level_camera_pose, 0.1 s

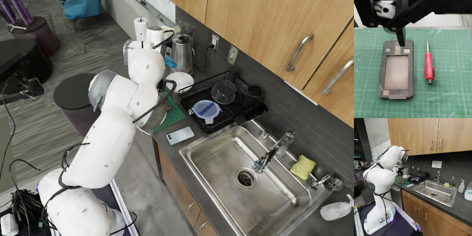R -127 786 823, -8 99 -7, -52 2 86, 89. Camera 909, 0 79 61, 100 0 0
R468696456492599493448502586089

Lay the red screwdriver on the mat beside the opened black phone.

R467696454489599494449500586089
